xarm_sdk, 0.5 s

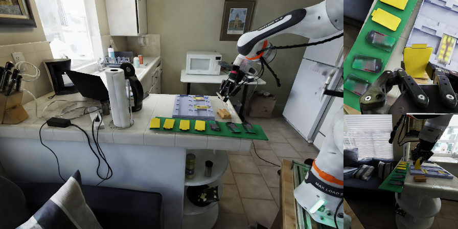R 481 -177 121, 28 34 -90, 77 -64 0, 48. Camera 225 698 460, 50 -74 -45, -83 -56 1
arm.set_servo_cartesian([481.3, -176.8, 121.0, -179.8, -25.9, 49.9])
arm.set_gripper_position(465)

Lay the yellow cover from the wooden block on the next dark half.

arm.set_servo_cartesian([492.4, -145.8, 108.6, -179.8, -1.6, 59.5])
arm.set_gripper_position(78)
